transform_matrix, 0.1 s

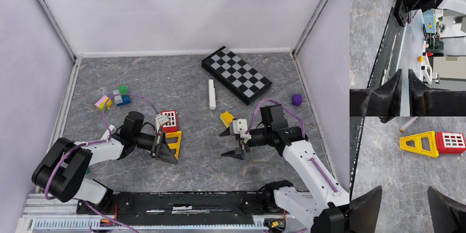R 170 -128 168, 5 92 -38, 99 1 15, 66. L 134 41 121, -19 -96 -22, -30 -16 94, 8. Camera -164 13 955, 49 3 -87, 0 -100 -3
right matrix: -0.143 0.989 0.046 0.170 0.384 0.012 0.923 -0.128 0.912 0.150 -0.382 0.168; gripper: 0.066
left matrix: 0.935 -0.298 -0.194 0.134 -0.249 -0.158 -0.955 0.041 0.254 0.941 -0.222 0.121; gripper: 0.008

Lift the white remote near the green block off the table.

right matrix: -0.212 0.974 -0.084 0.154 0.334 0.153 0.930 -0.115 0.918 0.169 -0.357 0.178; gripper: 0.065
left matrix: 0.946 -0.219 -0.237 0.128 -0.263 -0.097 -0.960 0.012 0.187 0.971 -0.150 0.130; gripper: 0.007
